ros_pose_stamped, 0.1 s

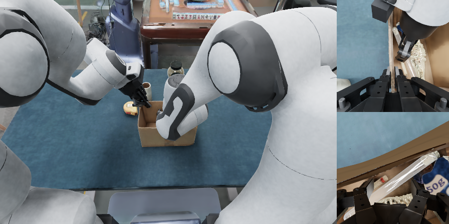R 431 -46 27, 14 5 -99, -38 -92 -10, 63. L 468 56 145, -1 -53 -85, -100 2 0, 6. Camera -85 -18 779, 62 -2 -78, -1 -100 2
right_pose: {position: {x: 0.4312, y: -0.0459, z: 0.0273}, orientation: {x: -0.978, y: 0.196, z: -0.063, w: 0.037}}
right_gripper: {position: 0.0626}
left_pose: {position: {x: 0.4684, y: 0.0561, z: 0.1447}, orientation: {x: 0.671, y: -0.687, z: 0.194, w: 0.198}}
left_gripper: {position: 0.0057}

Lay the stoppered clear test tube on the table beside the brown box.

right_pose: {position: {x: 0.4303, y: -0.0461, z: 0.0290}, orientation: {x: -0.975, y: 0.212, z: -0.063, w: 0.033}}
right_gripper: {position: 0.0225}
left_pose: {position: {x: 0.4684, y: 0.0561, z: 0.1445}, orientation: {x: 0.671, y: -0.687, z: 0.195, w: 0.197}}
left_gripper: {position: 0.0000}
